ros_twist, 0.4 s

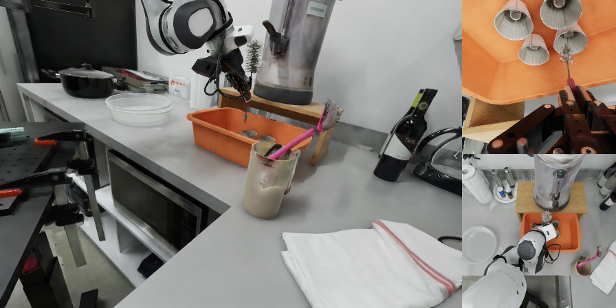R 674 98 187, 61 6 -79, -9 100 1, 9. Camera 318 -512 299, 43 80 -42, 90 -41 14

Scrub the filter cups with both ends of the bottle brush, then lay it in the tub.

twist: {linear: {x: 0.070, y: 0.041, z: -0.025}, angular: {x: 0.04, y: -0.27, z: 0.00}}
gripper: {position: 0.000}
